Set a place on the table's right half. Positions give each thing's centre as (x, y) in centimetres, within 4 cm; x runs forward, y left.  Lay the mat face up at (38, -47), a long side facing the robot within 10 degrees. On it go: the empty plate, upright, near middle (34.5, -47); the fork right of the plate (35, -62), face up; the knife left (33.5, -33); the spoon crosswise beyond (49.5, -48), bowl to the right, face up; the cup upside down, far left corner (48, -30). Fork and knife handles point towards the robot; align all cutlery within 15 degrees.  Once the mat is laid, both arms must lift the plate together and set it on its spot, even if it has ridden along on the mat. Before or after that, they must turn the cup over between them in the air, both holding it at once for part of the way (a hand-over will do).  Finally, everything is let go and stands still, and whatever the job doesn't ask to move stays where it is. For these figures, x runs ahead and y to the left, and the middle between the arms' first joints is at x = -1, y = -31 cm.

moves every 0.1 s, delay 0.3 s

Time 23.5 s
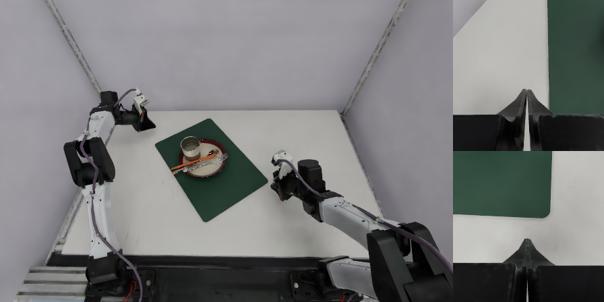C551 R540684355447554565579504561000 L421682432572547550558498419000

R502503499 L500507499
R502502500 L500507499
R496498501504499503500 L502512498500503497500
R490493502509497505500 L505516496502507495500
R488503504510497506500 L506528494502507494500
R487517501508496506500 L506540493502506496500
R490529500504497505500 L505544494502504498500
R493530500502498504500 L502537498504502500500
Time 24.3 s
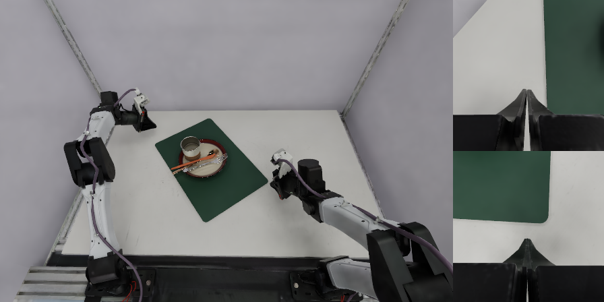C551 R539682357446550567578501562000 L423682432575545549556497417000

R494522502502499504500 L501527503506502501500
R494510502503499504500 L499517505506501501500
R495508500503500504500 L499514505505501501500
R496509496501500503500 L499515503504501501500
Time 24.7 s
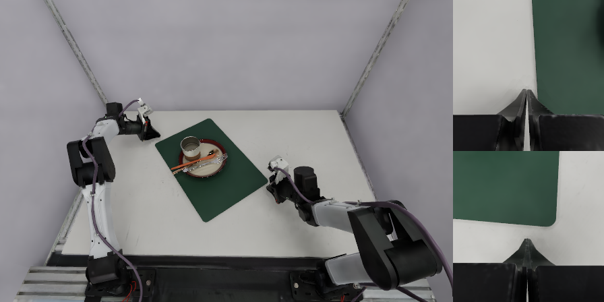C551 R537691358444548567577500564000 L425693428578543545553492416000

R497513494 L499518501
R499515493 L499519500
R500514493 L499519500
R501514492 L499520500
